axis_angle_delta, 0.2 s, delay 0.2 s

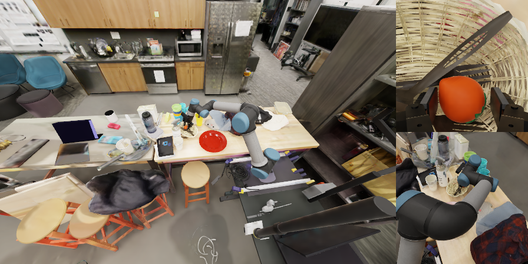R 627 -472 44, 34 9 -94, 52 -85 11, 48. Camera 662 436 980, -11 -65 -75, -99 16 0

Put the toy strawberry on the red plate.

position: 0.1 0.0 -0.4; rotation: -0.95 -0.23 -0.19 0.1; gripper: 4.8
